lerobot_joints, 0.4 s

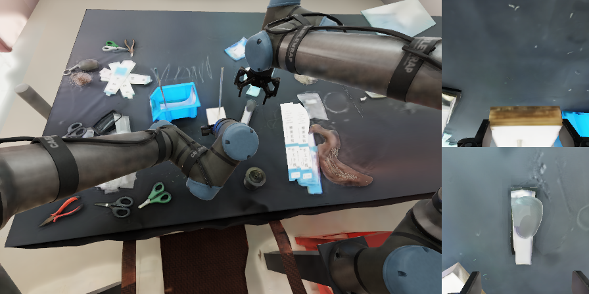R joints -64 -116 -88 -73 102 54, 583 -256 120, -19 10 -98, -48 -88 1, 87. L joints -138 -131 -92 -16 118 139, 508 -125 75, 63 0 -78, -1 100 -1, 69. Camera 124 -17 656, 45 -15 -88, -17 -98 8
{"right_j1.pos": -63.8, "right_j2.pos": -116.1, "right_j3.pos": -88.5, "right_j4.pos": -72.9, "right_j5.pos": 101.5, "right_j6.pos": 53.7, "right_grip.pos": 100, "left_j1.pos": -138.1, "left_j2.pos": -130.9, "left_j3.pos": -92.4, "left_j4.pos": -16.4, "left_j5.pos": 118.1, "left_j6.pos": 139.4, "left_grip.pos": 79}

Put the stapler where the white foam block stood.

{"right_j1.pos": -63.8, "right_j2.pos": -116.1, "right_j3.pos": -88.5, "right_j4.pos": -72.9, "right_j5.pos": 101.5, "right_j6.pos": 53.7, "right_grip.pos": 100, "left_j1.pos": -138.1, "left_j2.pos": -133.6, "left_j3.pos": -92.7, "left_j4.pos": -13.6, "left_j5.pos": 118.1, "left_j6.pos": 139.4, "left_grip.pos": 66}
